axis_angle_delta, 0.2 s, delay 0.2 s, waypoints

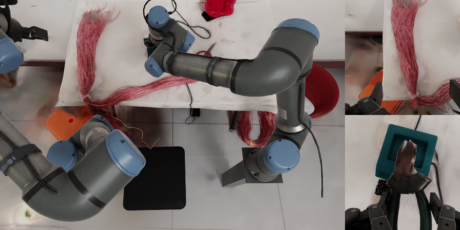R 565 62 134, 33 6 -94, 19 -98 0, 57. L 372 475 419, 48 1 -87, 2 -100 0, 87. Camera -165 -18 1038, 37 1 -93, 0 -100 -2

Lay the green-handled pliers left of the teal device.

right position: 1.0 13.0 0.0; rotation: -0.07 0.03 -1.00 0.6; gripper: 1.8
